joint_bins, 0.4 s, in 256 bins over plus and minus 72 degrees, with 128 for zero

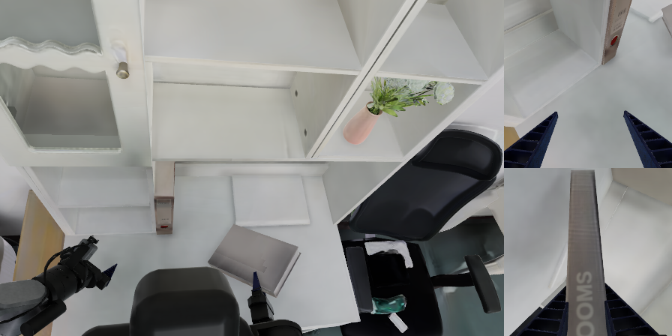R joints 16 -69 68 -131 84 73 -88, 235 -278 142, 94 2 -35, 30 45 84, 37. L joints -55 94 -93 -137 -20 25 -3, 330 183 145, 59 -49 -64, -65 -76 -1, 89. Camera 3 3 1257, 48 -24 -84, -12 -97 21

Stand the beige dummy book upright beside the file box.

102 142 117 121 89 120 68 0 128 128 128 128 128 128 128 218
